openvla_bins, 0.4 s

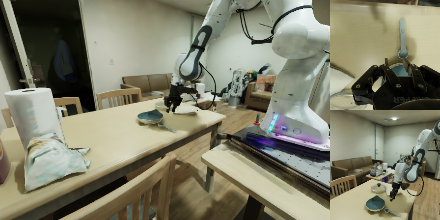R 36 5 921, -22 93 31, -76 4 -65, 44. Camera 406, 0 -94 -33

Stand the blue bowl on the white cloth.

121 119 162 110 140 144 127
